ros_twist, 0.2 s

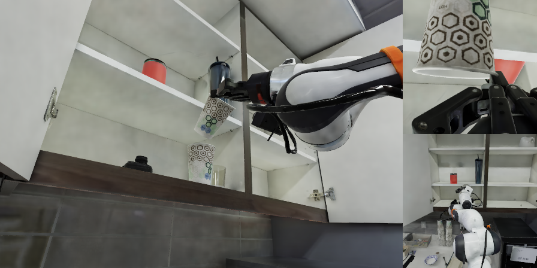R 596 154 889, 94 24 24, -19 96 -19, 2. Camera 207 505 542, 72 -57 40, -63 -77 4

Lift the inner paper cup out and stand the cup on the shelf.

twist: {linear: {x: -0.016, y: 0.140, z: 0.001}, angular: {x: -0.18, y: 0.18, z: 0.21}}
gripper: {position: 0.000}
